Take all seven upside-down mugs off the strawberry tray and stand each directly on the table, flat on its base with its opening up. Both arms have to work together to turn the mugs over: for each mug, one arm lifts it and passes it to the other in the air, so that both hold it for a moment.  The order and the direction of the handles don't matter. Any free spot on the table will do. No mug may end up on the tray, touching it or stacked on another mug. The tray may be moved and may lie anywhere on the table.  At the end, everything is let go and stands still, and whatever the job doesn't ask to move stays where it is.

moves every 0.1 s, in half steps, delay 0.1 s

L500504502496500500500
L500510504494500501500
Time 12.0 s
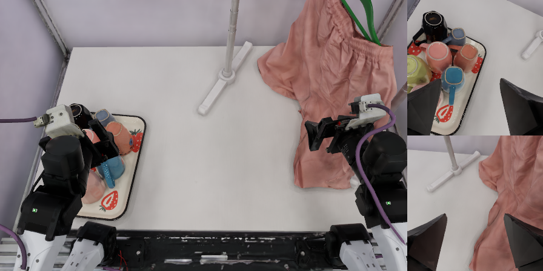C561 R567672357476516596597510523083 L428676349484538591594478525083

L499522510484500500500
L497530512476500498500
L496542517464502498500
L498544518457504496500
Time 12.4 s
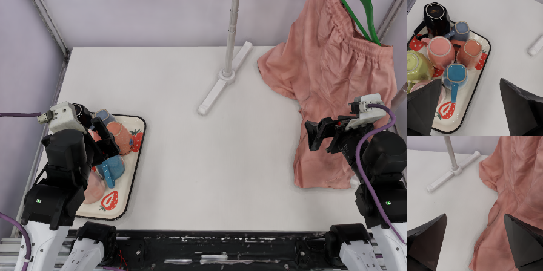C561 R567672357476516596597510523083 L427683351482550585594482530083

L498536520457506494500
L498530520459508494500
L496528517459510494500
L495526513459510494500
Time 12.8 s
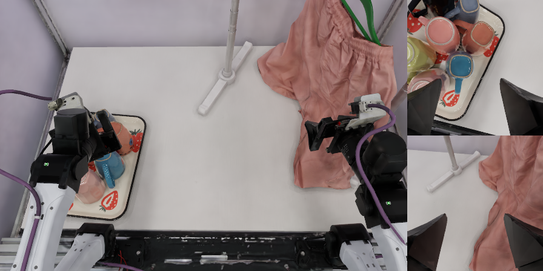C561 R567672357476516596597510523083 L425693354484572567593489535083

L495522511459512494500
L493518509459512494500
L493516507457512492500
L490516505455510492500
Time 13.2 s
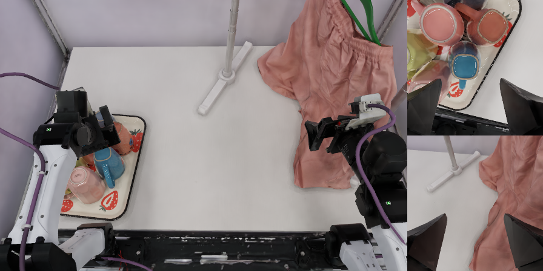C561 R567672357476516596597510523083 L423700357488587548594494535083

L492512501455510492500
L494508497457510492500
L497500492467508495500
L499498488469508493500
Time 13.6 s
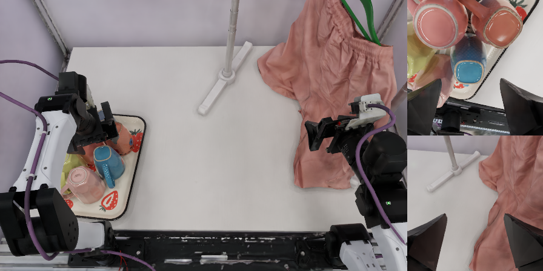C561 R567672357476516596597510523083 L421704359492596526594499533083

L499496488469508493500
L497494490469506493500
L497498492467506493500
L499500488465506491500
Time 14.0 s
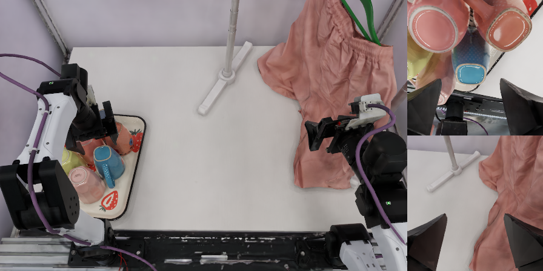C561 R567672357476516596597510523083 L421706359495599512595501531083

L501496488469506493500
L501492486479506494500
L502486484487504495500
L502480484496504496500
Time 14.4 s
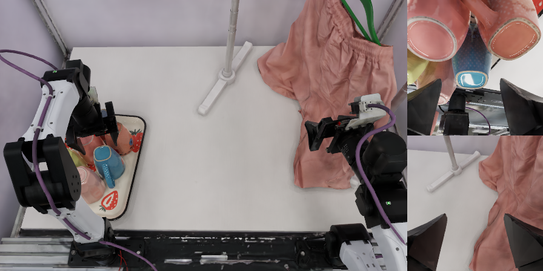C561 R567672357476516596597510523083 L421708360497600500596503529083

L501478490
L501480492
L501480492
L501482494
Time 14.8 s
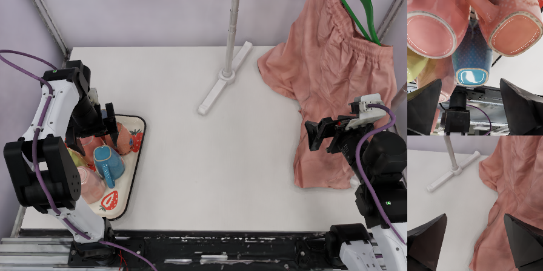C561 R567672357476516596597510523083 L421708359498600499596502529083

L502486496
L500490498
L500494498
L500494500
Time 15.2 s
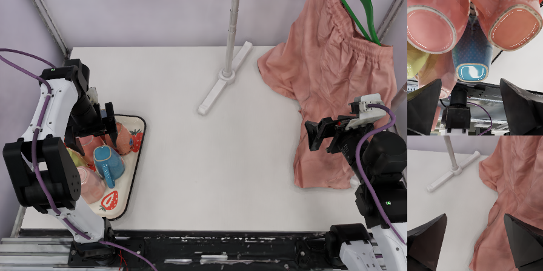C561 R567672357476516596597510523083 L421707358499600498596502528083

L500496502
L500496502
hold
hold
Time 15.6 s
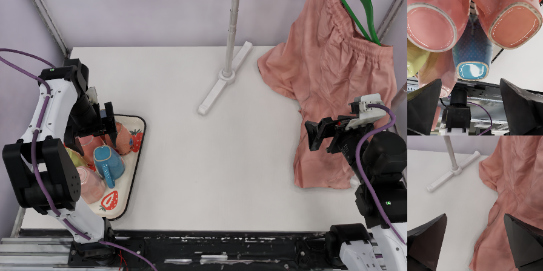C561 R567672357476516596597510523083 L421706358499600499596502528083

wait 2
L504516498
L508532495
L507550493
L507564489
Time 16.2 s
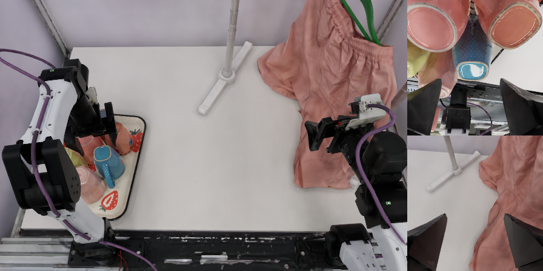C561 R567672357476516596597510523083 L421707357499600499596502528083

L506564495
L504556502
L505546506
L504542504
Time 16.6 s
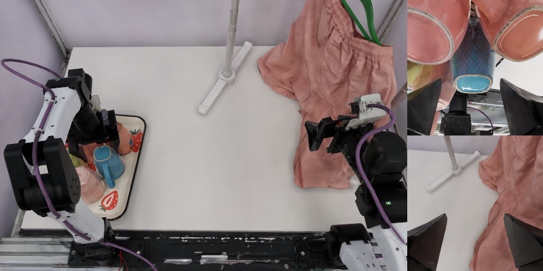C561 R567672357476516596597510523083 L421714357499600499596502528083

L504536500
L504534498
L504532496
L503530494
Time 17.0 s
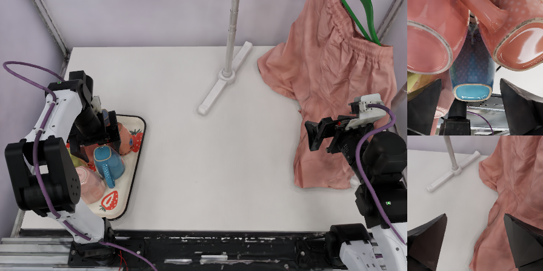C561 R567672357476516596597510523083 L421716358498600501596501528083

L505528491494498499460
L505528491494498499460
L505526491494498499460
L501526492494498501460
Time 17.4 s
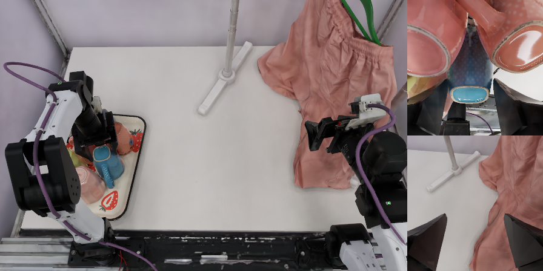C561 R567672357476516596597510523083 L421716358499600502596500528064

R496500500498498502500 L501516492494498501460
R492500499496496504500 L501504492494498501460
R478502498493492511500 L507474487494500499490
R468502499490490517500 L515446484
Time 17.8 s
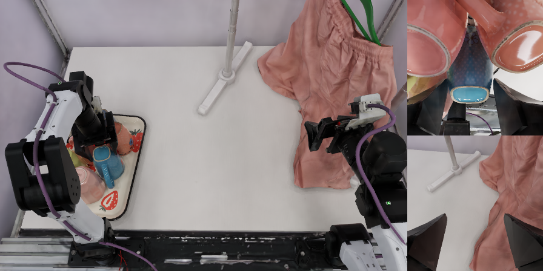C561 R566673357475517595597511524083 L421716358499600502596500528064

R472500499489490515500 L513446487
R464496498490488517500 L536440474499500490490
R459490496490486519500 L556446460502498484490
R451482495488484523500 L577444444504498476490
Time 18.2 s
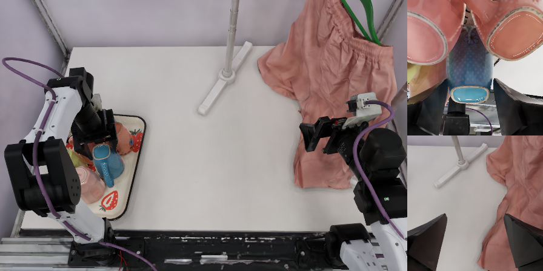C561 R562676357470522593595519526083 L424711356501600501596499527064

R461478496492488519500 L565454449502498480490
R459476494492488521500 L571464447499498474490
R457478492492486523500 L577472448497498470490
R451478491488484525500 L591472445499500466490
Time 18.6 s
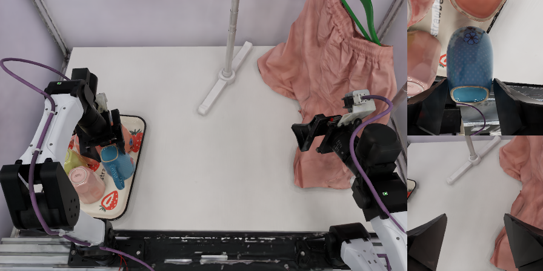C561 R557676356463524589591529530083 L433705351510599506596489526064

R445476493487482529495 L602462454502500460490
R439474492485480532495 L607456467503500453490
R445474491487482527500 L595462481502498458490
R443470490487480529488 L596464493501498454490
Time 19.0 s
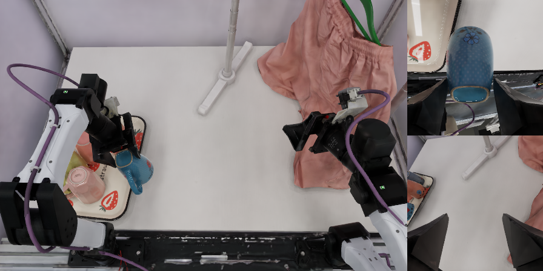C561 R550677356453528584584543533079 L446701346527596508593472523064

R441464490487480533489 L601462502503500449490
R451464491491482529492 L583464508506498455490
R445462491489480531489 L587458509509500449490
R441458492489478533489 L589454507511502445490
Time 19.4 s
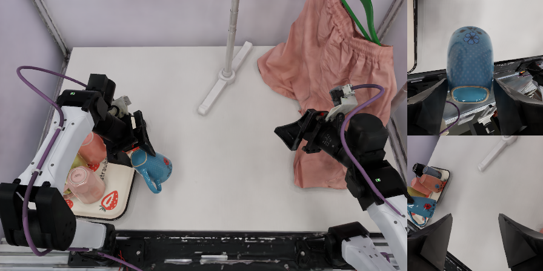C561 R544678354444531577576556533065 L456698347542590509587457523064

R435452490488476537481 L595450507512504439490
R433452491486474540488 L597444506513506432490
R435450488484474542481 L593442509515506430490
R437446488484474542489 L590438511515506428490
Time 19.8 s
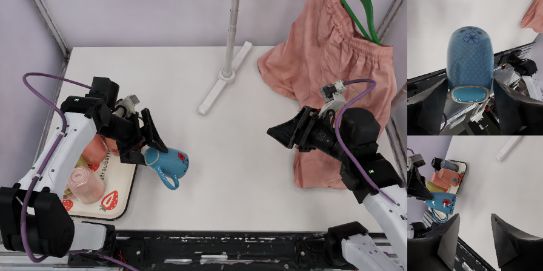C561 R536677353432530567563571531043 L466696347561578512576438520064

R441446488484474542492 L586434514517508426490
R442446486484474542500 L582428516517510426490
R446446485482474542500 L574424515519514424490
R448448485482472542500 L569420511519516424490
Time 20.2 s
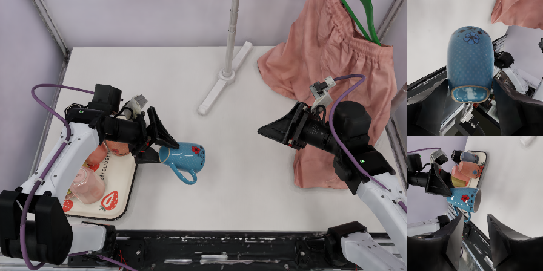C561 R529675352422526556546585525035 L475694349579560515557420518064

R454452482480472542500 L561418508519520424490
R456458482480472540500 L555416505521522426490
R462464480478470538500 L544412502521526430490
R464472479475470537500 L538414498520528436490
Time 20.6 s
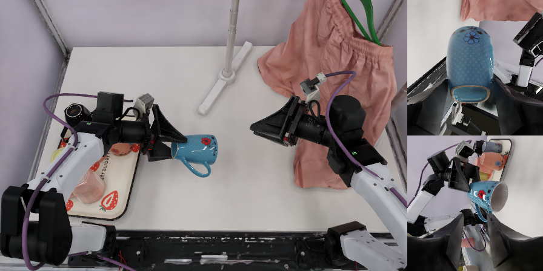C561 R524671352412517545527595517035 L482690351592535515533407514064

R468478479473470537500 L536416494519530444490
R472478479473470535500 L535428492515530452490
R478478478482476526500 L527442487515526464490
R482476480488480521500 L523448486513522473490
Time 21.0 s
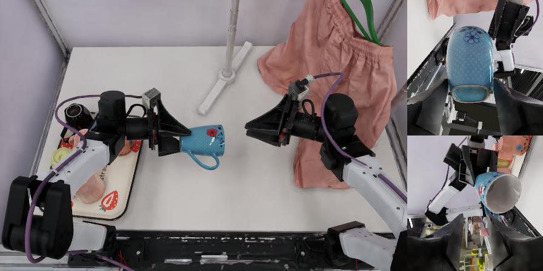C561 R521670351406509533511599504035 L487684352598514510514401508064

R486476479494484517500 L519454486514520479490
R488484483493486515500 L521462486512518483490
R488492485491486511500 L521472486509516485490
R489494487491488511500 L519476486507514487490
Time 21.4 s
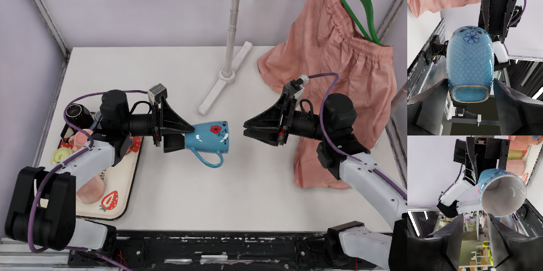C561 R520668350404504528504600500035 L489680352600507505507400505064

R489496487493488509500 L517478488507512489490
R491496487497490506500 L513480491507510491490
R493496489498492504500 L507484491507508493490
R495498488500494504500 L505486491508508495490
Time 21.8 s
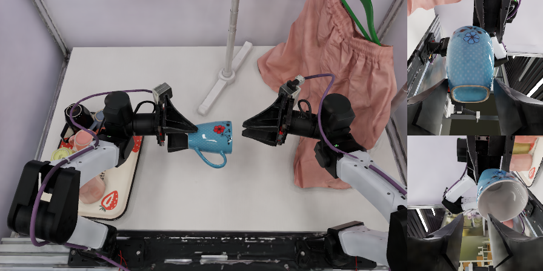C561 R519667350403502525501600497035 L491679351600504503504400504064

R495498490 L503490494506506495490
R495502490 L503492494506506495490
R495502492 L503492494506506497490
R498502496 L503494494506506497490
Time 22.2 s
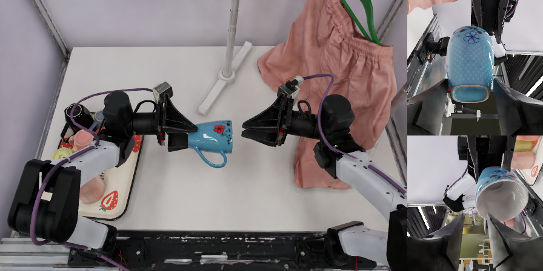C561 R518667349403501523500600497035 L491678351600502501502400503064

L502496496
L500496500
hold
hold
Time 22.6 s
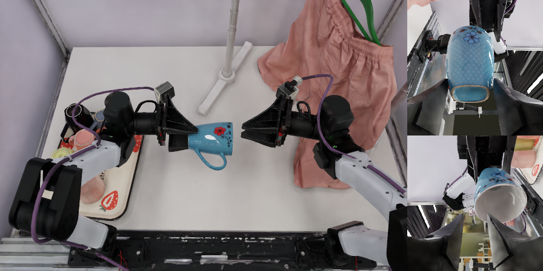C561 R518667348403500522500600497035 L492678350600502499502400501064

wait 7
R484500500
R470502497
R449500497
R440498504
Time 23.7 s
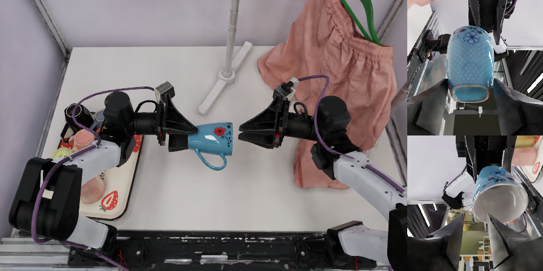C561 R515668346402501519500600496035 L492678350600502499502400501064

R447494511502508500500
R456484518506510501500
R470474521510510503500
R476470520510508503500
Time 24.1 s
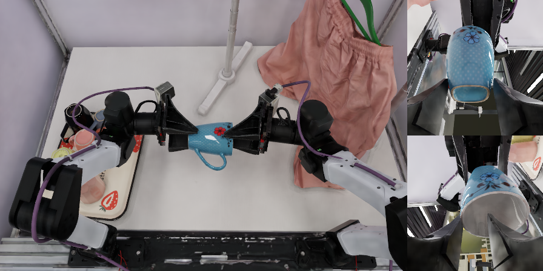C561 R507671346402504519502600492035 L492678350600502499502400501064

R482470520510508503500
R483470516510506503500
R487472513510506503465
R489472513510504503465
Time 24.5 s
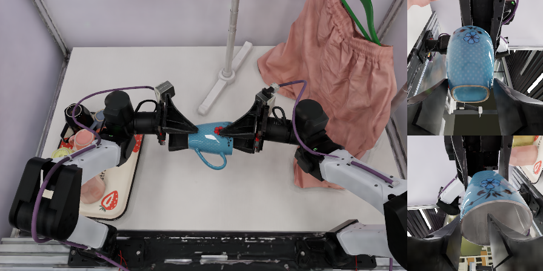C561 R505670347402502521501600494024 L492678350600502499502400501064

R491480511508504501478
R493494507500502500494 L500494498
R492494505500502500494 L500496498
R492494505500502500494 L500496498
R492494505 L500494498
R492494505 L502496498
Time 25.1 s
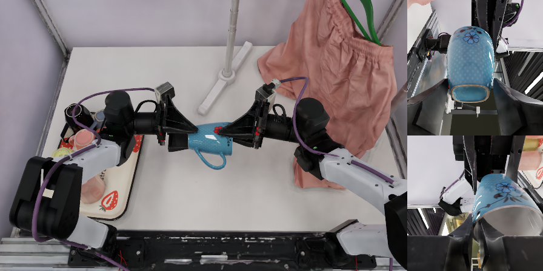C561 R505668347402501522500600497008 L491678350600502499502400503064

R494494505 L502496498
R496496504 L504496496
R496496504 L502496496502500500516
R496496504 L502498496502500500516
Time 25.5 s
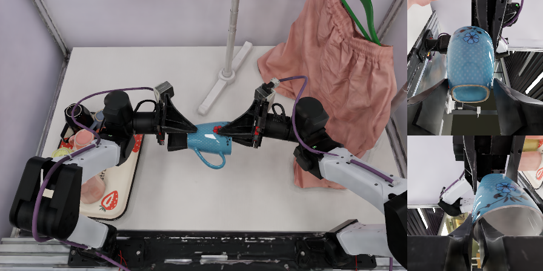C561 R505668348402501522500600498008 L491678351600502499502400503064

R506496503 L489498495502500500515
R518488502 L478500496
R544490500504500500494 L452506505496496502500
R566494497 L431514513492490505500
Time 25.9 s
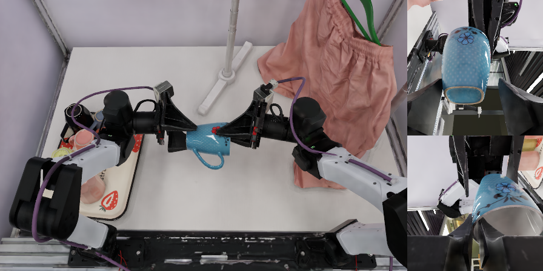C561 R504669348403503523501600495008 L490677351600502500502400501079

R573518485507498485494 L424534528483482512500
R567538467512494475494 L435558533470478519500
R547558447513488465494 L447574533460474524500
R534572440512484459494 L447582533455470529500
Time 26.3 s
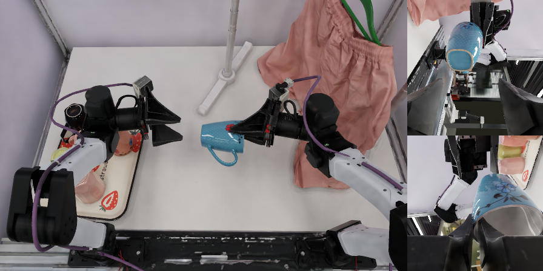C561 R513673349405513527512599495008 L479679359599507514507400503079

R529578445510486455494 L443584532451468533500
R525572451512488455494 L438582528451466535500
R522556458514488456494 L436578522449468537500
R520542462518488458494 L433582515445470538500
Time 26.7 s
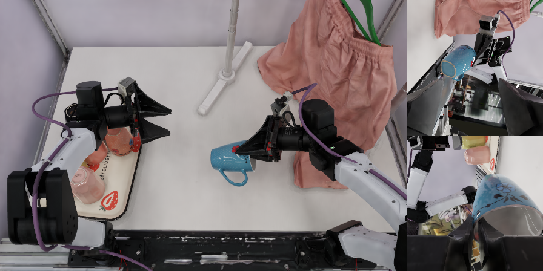C561 R516688342410537522537593495008 L470684367592524530519403518079

R523534468518488458494 L431580509443472538500
R527530471518488458494 L428578503443472538500
R529526473516488458494 L427574495441474538500
R530522477514490458494 L427570491441476538500
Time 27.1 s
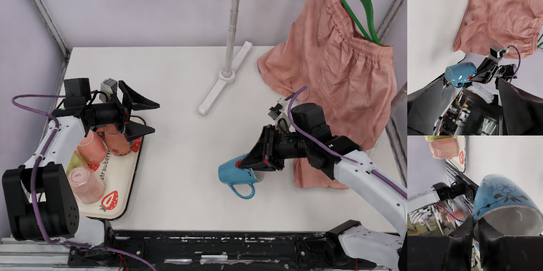C561 R519696337420557519559581500008 L460690372580545540531412537079

R530520479514490460494 L428564487441478538500
R528518481512490461494 L430562481441478538500
R529518485510490459494 L431558475439478538500
R527516489510490459494 L433556472439476538500
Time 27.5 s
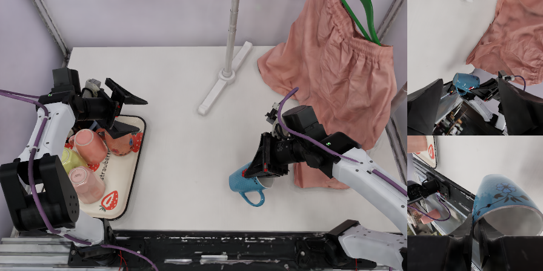C561 R523701333435574518576565507008 L449693376563566541541427555079

R527516491508492459494 L437552472439476538500
R527516491508492459494 L439552468437476538500
R527512493508492457494 L442550466437474536500
R528510495508492457494 L444548463435472537500
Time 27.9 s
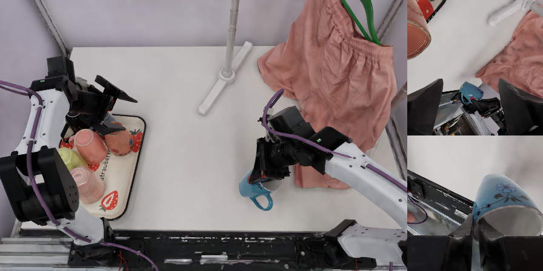C561 R526705331453587516588545513008 L440696379543583536547445569079

R528510497508494457494 L450548459435472537500
R530510497508496457494 L452546459435470537500
R524506498505498471494 L469542453446478525500
R524506500505498471494 L475542452448480523500
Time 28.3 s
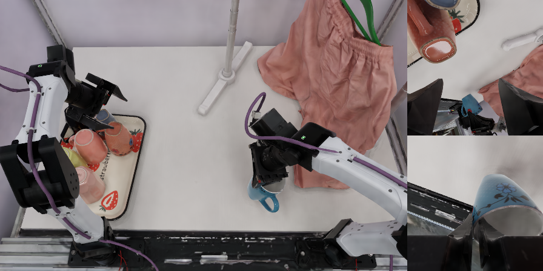C561 R528708330472595517595525519008 L432698381523594526544466583079

R522506500505500473494 L477542450450480523500
R518504500505498473494 L480538456452480523500
R516506500504500478494 L484540457454482521500
R518508502502502480494 L486540455456484518500
